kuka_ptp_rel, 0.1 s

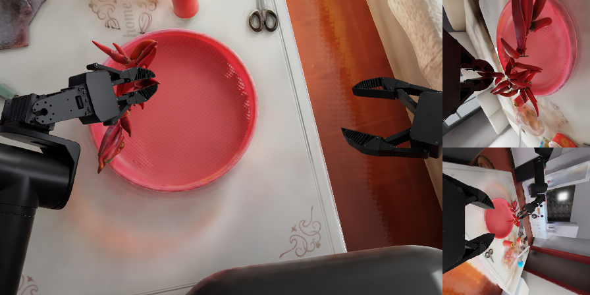R joints 25 -90 26 -118 -48 -24 14, 326 -204 286, 45 80 -40, 87 -49 0, 66. L joints -11 29 -19 -96 160 0 58, 473 106 188, 33 -70 -63, 91 6 42, 10. Camera 151 33 971, 22 -4 -97, -19 -98 0

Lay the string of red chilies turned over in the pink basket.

R: GRIP(66.0)
L: PTP_REL {A1 -1.37, A2 -0.73, A3 -1.95, A4 1.80, A5 -1.19, A6 1.78, A7 -0.09}
L: GRIP(0.0)
